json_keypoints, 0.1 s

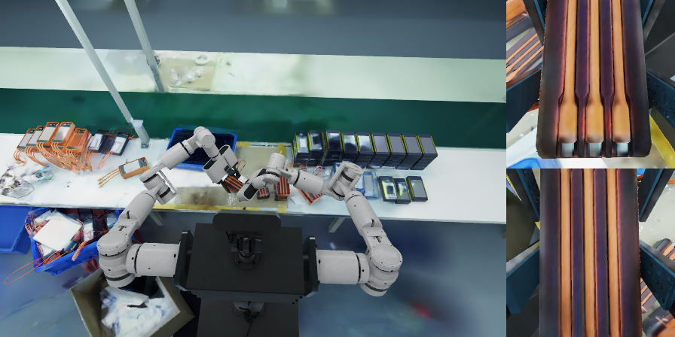R 415 54 159, 29 41 -87, 84 -55 2, 67. L 440 93 155, -28 -41 -87, -84 55 1, 84. Camera -181 -25 1349, 51 2 -86, 4 -100 0
{"right": {"points": [379.9, 4.9, 262.4, 378.1, 77.8, 157.6, 451.0, 30.1, 159.4]}, "left": {"points": [473.2, 141.8, 258.8, 396.3, 121.0, 155.1, 483.3, 64.3, 154.0]}}

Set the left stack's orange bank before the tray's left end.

{"right": {"points": [379.7, 4.9, 262.6, 394.9, 66.7, 158.2, 433.9, 41.2, 159.2]}, "left": {"points": [473.1, 142.0, 258.6, 413.7, 109.9, 154.6, 466.0, 75.8, 154.0]}}
